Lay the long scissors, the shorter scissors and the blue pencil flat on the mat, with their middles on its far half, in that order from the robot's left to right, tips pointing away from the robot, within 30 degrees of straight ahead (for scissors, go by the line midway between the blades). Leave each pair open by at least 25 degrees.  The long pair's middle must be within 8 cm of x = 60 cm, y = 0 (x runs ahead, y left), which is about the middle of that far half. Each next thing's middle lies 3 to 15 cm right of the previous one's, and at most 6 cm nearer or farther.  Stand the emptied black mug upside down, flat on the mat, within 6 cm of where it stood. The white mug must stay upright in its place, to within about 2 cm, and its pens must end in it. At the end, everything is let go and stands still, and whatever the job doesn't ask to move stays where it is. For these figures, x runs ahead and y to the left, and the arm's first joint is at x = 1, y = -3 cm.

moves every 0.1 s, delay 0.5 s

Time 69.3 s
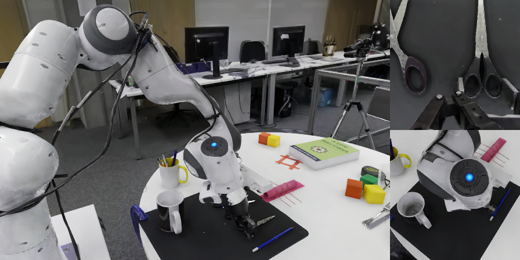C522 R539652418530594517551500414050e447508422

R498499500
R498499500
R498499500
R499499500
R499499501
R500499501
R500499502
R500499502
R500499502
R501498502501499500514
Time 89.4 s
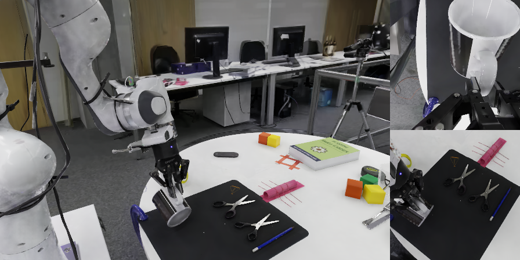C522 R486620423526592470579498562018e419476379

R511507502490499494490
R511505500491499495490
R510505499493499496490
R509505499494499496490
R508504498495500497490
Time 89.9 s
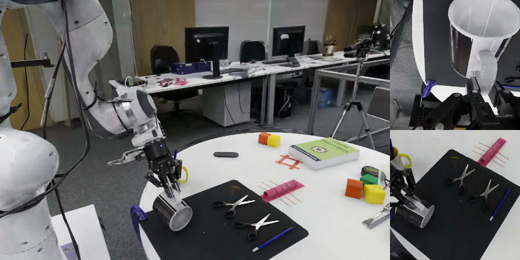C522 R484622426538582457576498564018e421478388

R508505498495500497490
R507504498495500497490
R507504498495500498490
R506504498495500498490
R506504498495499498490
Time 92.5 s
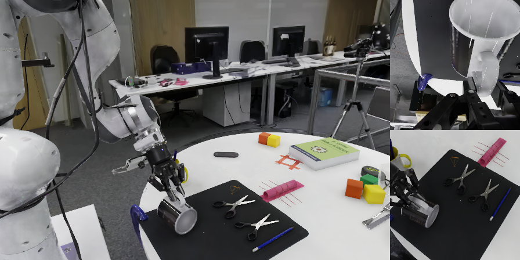C522 R487626425542576451576500565030e424481395

R491490500524499519500
R489490501524498519500
R489490502524498518500
R489490503524498518500
R490490503524498517500
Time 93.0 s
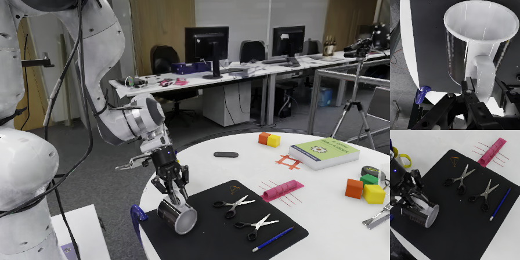C522 R489628426531587462577501564030e425480392

R492490503525498517500
R493490503525498516500
R494490504524498515500
R494490504524498515500
R492490505523498516500
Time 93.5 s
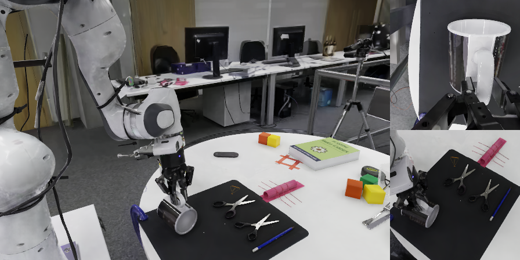C522 R487628426505599490577503563030e425478384

R494490507524498517500
R497490509524498518500
R500491510524498518500
R501492510524498517500
R502493511524499517500
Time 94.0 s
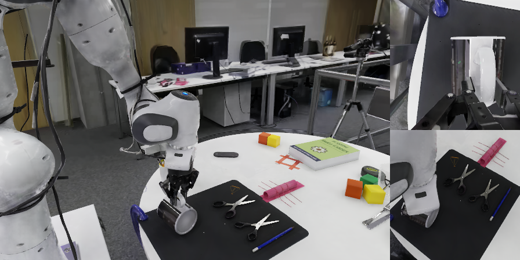C522 R486628426486598514577502563030e426478383

R503494511524499517500
R503494511524499517500
R505494511524500516500
R506494511521500514500
R506494511519500511500
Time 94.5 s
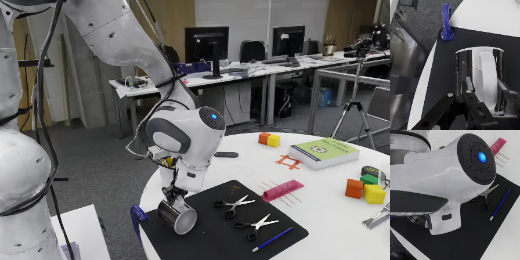C522 R484627426465585539577503564030e433480385

R506494511514500507500
R506493512510500503500
R505491512507500501500
R504489513506500500500
R503488513506500499500
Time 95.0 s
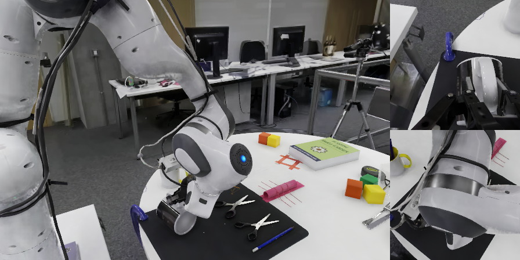C522 R483627425449564557576504564030e445487390

R503488512506501499500
R502490510505501499500
R501492506503501500500
R500494503
R500496501
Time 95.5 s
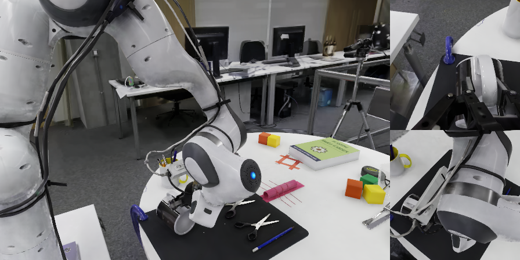C522 R484627426447561559576503565030e449490392

R500497500
R499498500
hold
R498500499
R497501499
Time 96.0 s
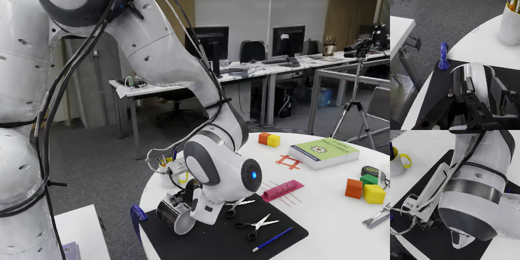C522 R485625429447558562576500565030e449489392

R498501499
R498501499
R498501499
hold
hold
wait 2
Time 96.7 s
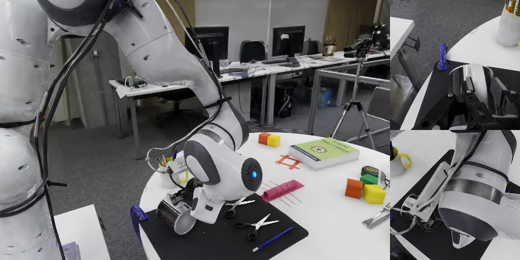C522 R485625429447558562576500565030e449489391

hold
R501500500500500499471
R501500500500500499471
R500500500500500499474
R500500500500500500483
R500496501498499498483
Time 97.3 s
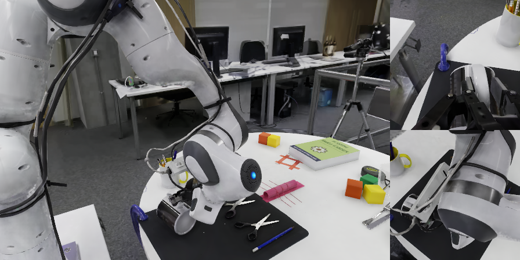C522 R484625428447558562576500565030e449489391

R499492501497499497483
R496487504492498493490
R493482506488497490490
R490481509483496486490
R487482511481496483490
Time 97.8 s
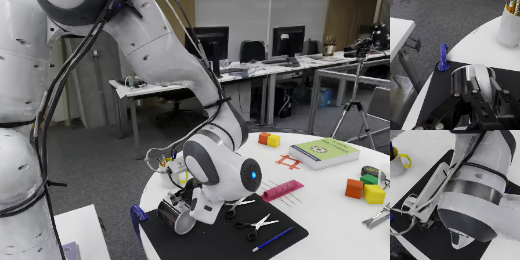C522 R485625428447558562576500565018e447488391

R486484511481496481490
R484487510481496480490
R485491509482496480490
R486494508482496480490
R488497507482496480490
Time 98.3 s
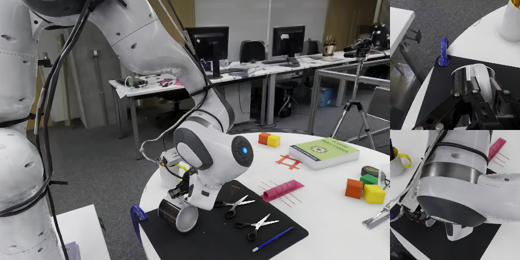C522 R484622431454573550574501567018e438483387

R489500507482496479490
R491503507483496479490
R491505507483495479490
R492508507484495479490
R493510507484495479490
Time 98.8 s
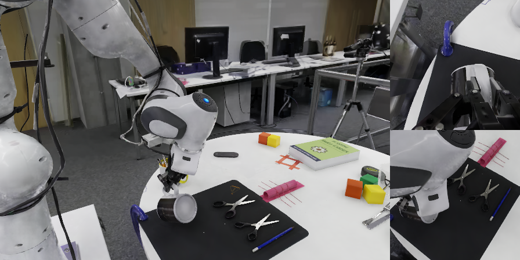C522 R478621434472592526570501571018e424477380

R495513506484496479490
R497515505484496479490
R500519504484496479490
R501523504484496479490
R503526503483496479490
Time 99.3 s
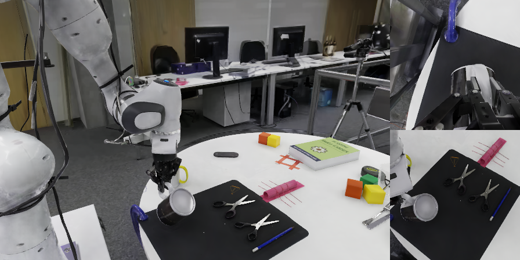C522 R474624436500600499566501575018e419476379

R506527503482496478490
R510525506483496480490
R511523508485496482490
R513519508487497485490
R514516507490497488490
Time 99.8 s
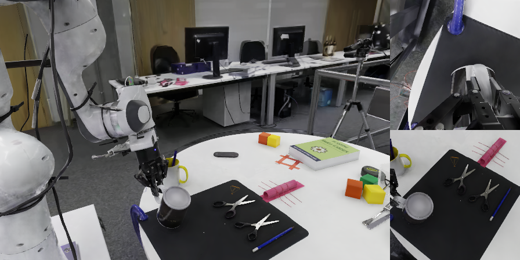C522 R469630436526595481562498579018e420477387

R514513506492497490490
R514511505493497492490
R513510505494498494490
R511510504495498495490
R510510504496498496490
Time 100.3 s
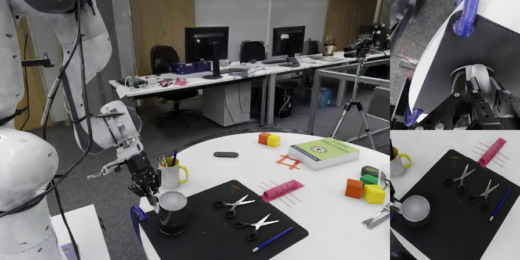C522 R468637436541586471560499580018e423481397

R510510504496498497490
R509509503496498497490
R509508503496498498490
R509507503496498498490
R509507503496498498490
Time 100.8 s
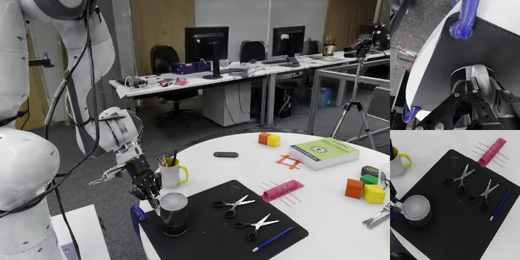C522 R469640436546583468559498581018e424483402

R509506503496498498490
R508506502497498498490
R505506501
R503505500
R502505499
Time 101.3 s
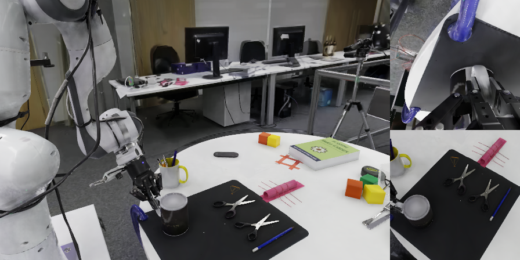C522 R470640437546582468559498581018e424484404

R501505499
R501505498
R500504498
R499504498
R499504498
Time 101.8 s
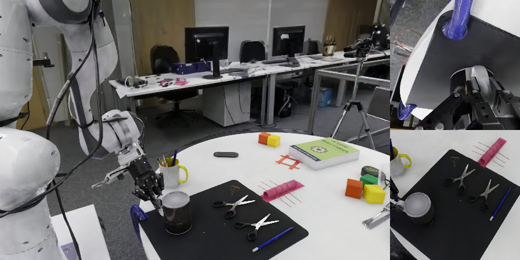C522 R472641438548581467558499582018e425485405

R499504498
R499504498
R499504498
R499504498
R499504498500501501540
R499504498500501501540
R498504498500501501540
R498501501501500501540
R497494505502500501540
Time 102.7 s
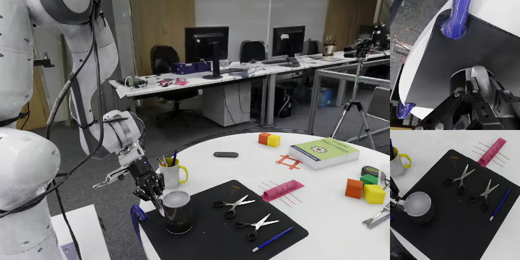C522 R472641438549581467557499582018e425486406

R495488507502500501540
R489479510502500500532
R483469511501500501524
R478455513501500501514
R476443512499499500506
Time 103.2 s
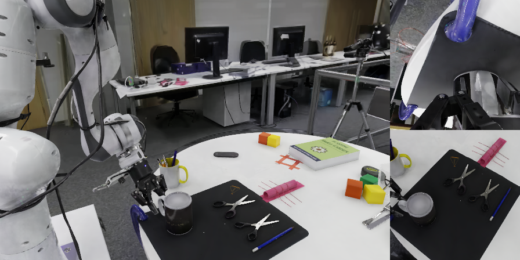C522 R472643436548580465558501581055e425486408

R477434508
R477430504
R480440498
R483451493
R487468488
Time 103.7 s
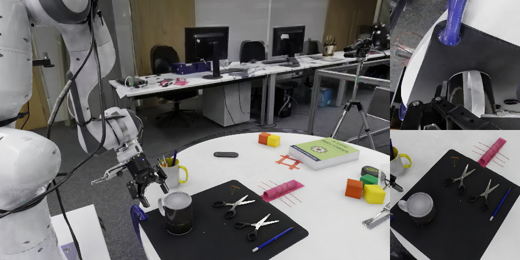C522 R468637443548582467559499581087e422484403

R490481486
R492488486498500502500
R492491486497500502500
R493491487497500502500
R493491488498500502500
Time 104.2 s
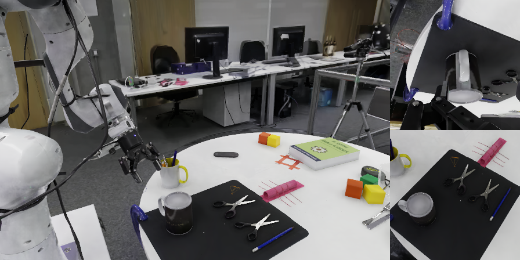C522 R464618448549581468558497581087e415478392

R494491491
R496493493
R498495496
R500498498
hold
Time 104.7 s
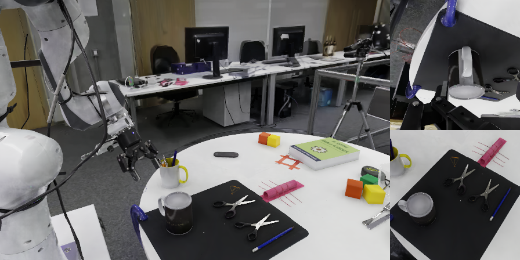C522 R463618446548581467558499581087e414477389

R501502501
R501503501
R501503501
R501503502
R501503502
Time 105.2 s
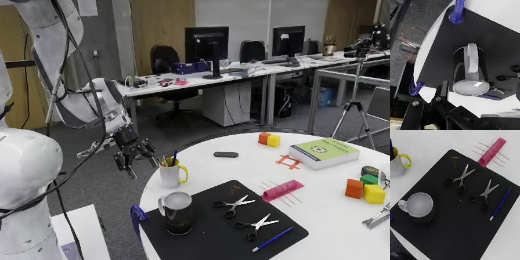C522 R461615444548581467558499582087e412476386

R500503502
R500502502
R500502502
R501501503
R501501503
R501500503
R501500503
R501500503
hold
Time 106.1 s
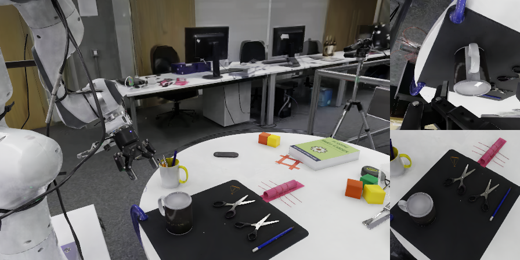C522 R461616444548581466558500581087e413476386

hold
hold
hold
hold
hold
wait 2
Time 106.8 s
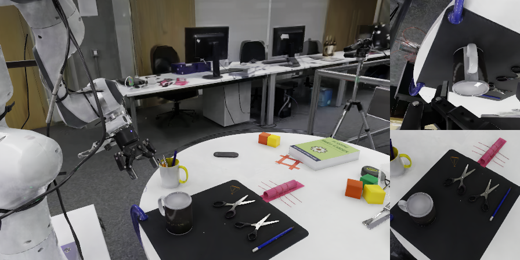C522 R462616445548581466558500581087e413476387

hold
hold
hold
hold
hold
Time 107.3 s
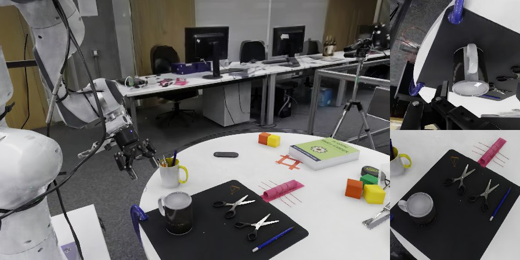C522 R462616445548581466558500581087e413476387

hold
hold
hold
hold
hold
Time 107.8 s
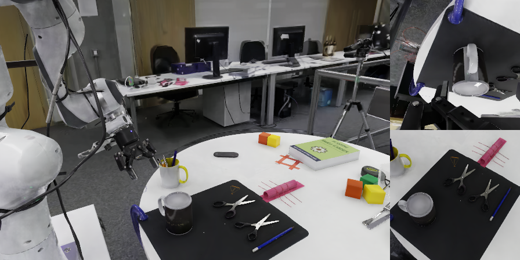C522 R462616445548581466558500581087e413476387

done
